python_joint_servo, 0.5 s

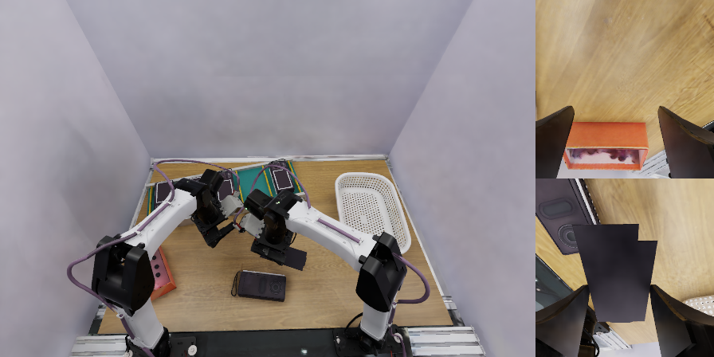R joints 46 106 95 -74 -3 -21, 232 -61 141, 0 12 -99, 92 -38 -4, 62. L joints -23 106 88 -65 6 36, 321 174 115, 7 -14 -99, -86 -51 1, 86. Camera -66 -8 887, 62 -3 -78, -5 -100 -1
right.servo_j([0.808, 1.856, 1.658, -1.284, -0.061, -0.359])
right.gripper.move(0.062)
left.servo_j([-0.399, 1.848, 1.542, -1.137, 0.107, 0.624])
left.gripper.move(0.086)

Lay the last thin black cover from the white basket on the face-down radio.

right.servo_j([1.089, 1.892, 1.558, -1.095, -0.040, -0.328])
right.gripper.move(0.049)
